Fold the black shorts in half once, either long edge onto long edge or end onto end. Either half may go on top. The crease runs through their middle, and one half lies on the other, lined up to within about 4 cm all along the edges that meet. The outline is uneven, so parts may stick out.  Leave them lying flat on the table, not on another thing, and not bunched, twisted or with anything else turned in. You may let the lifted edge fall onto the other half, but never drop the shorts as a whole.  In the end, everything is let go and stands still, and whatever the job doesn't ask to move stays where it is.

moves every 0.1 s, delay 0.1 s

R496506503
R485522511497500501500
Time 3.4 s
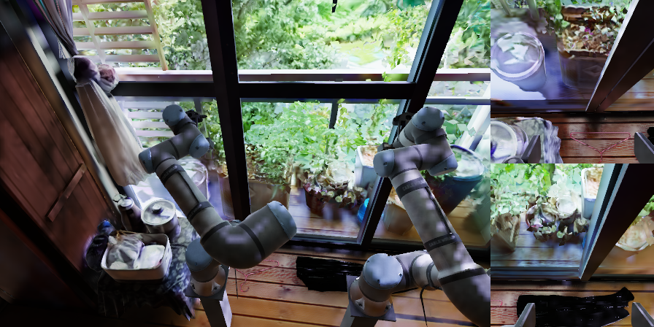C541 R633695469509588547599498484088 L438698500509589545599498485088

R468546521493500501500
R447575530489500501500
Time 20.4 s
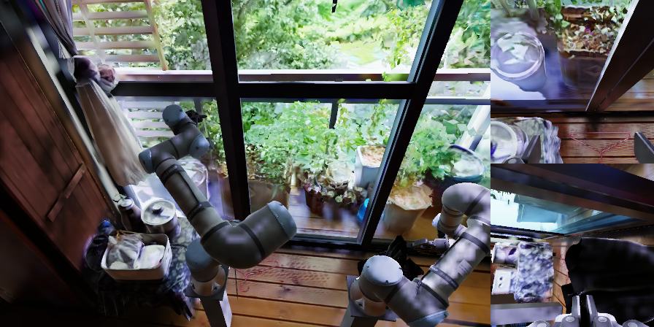C541 R687845461412536532538592503009 L438698500509589545599498485088

R519515498501500505492
R519515498501500505492
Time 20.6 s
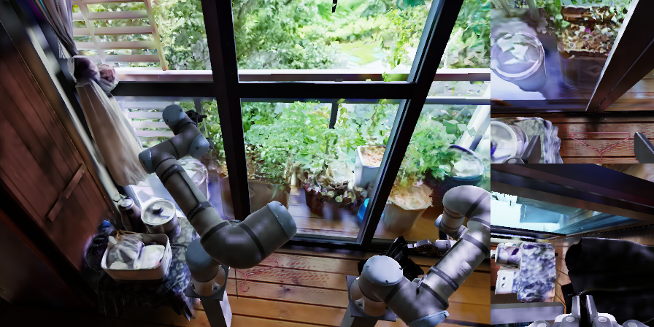C541 R690847461411534532536593503009 L438698500509589545599498485088

R515512498501500504492
R515513498501500504492
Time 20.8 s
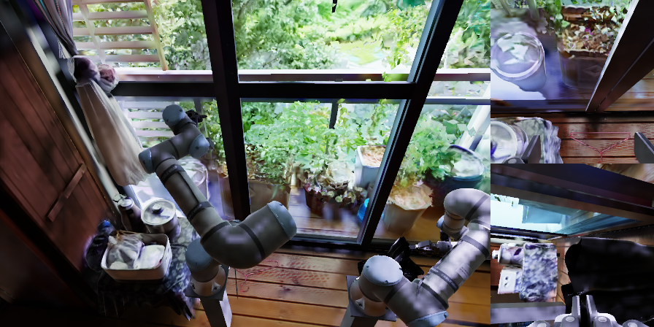C541 R691848460411532532535594503009 L438698500509589545599498485088

R515513498501500504492
R516515498500500504492
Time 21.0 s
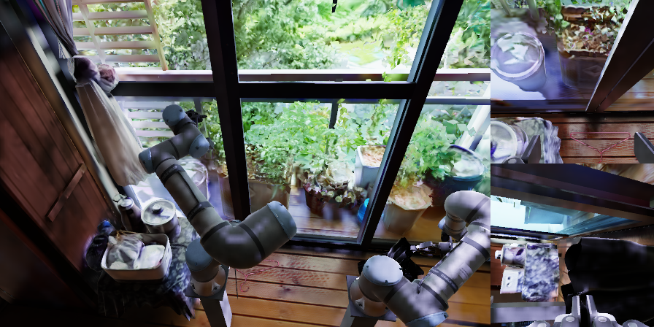C541 R693849460410530532533594504009 L438698500509589545599498485088

R517516498500500504492
R518516498500500504492
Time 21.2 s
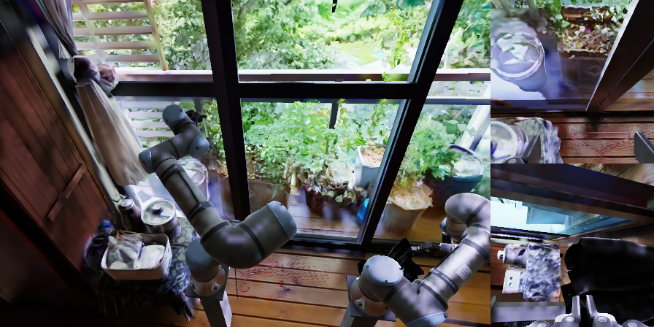C541 R695851460410529532532595504009 L438698500509589545599498485088

R518517497501500504492
R518517497501500504492
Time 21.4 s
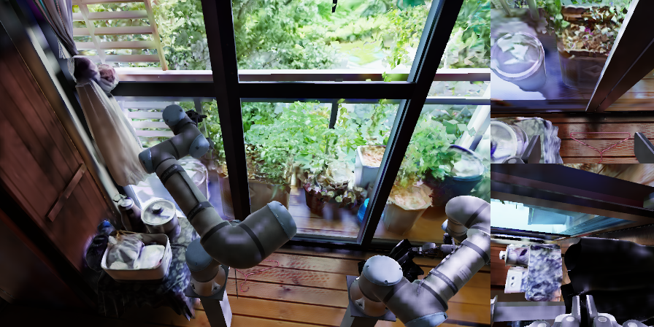C541 R698854460409527532529595504009 L438698500509589545599498485088

R518517497501500504492
R514513498
